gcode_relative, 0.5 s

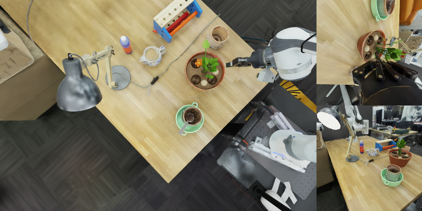R 491 -98 194, 54 39 -75, 52 54 66, 0. Camera 578 331 1051, 6 -7 -100, -77 -64 0

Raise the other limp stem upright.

G91 G1 X43.2 Y-40.2 Z-12.9 A4.3 B4.0 C2.3 S0.0
